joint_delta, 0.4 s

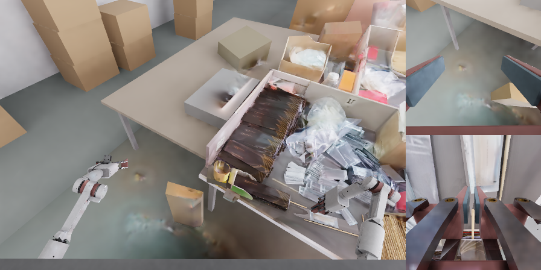R joints 109 -82 -51 -69 3 90 74, 457 -536 34, 7 14 -99, -92 40 -1, 6. L joints -81 -88 101 -103 14 46 -19, 648 411 159, 75 3 -66, 3 -100 0, 78. Torso joints 644. Base. Camera 115 -2 955, 66 0 -75, 0 -100 0

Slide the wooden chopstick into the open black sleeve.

R507491492502490502511494
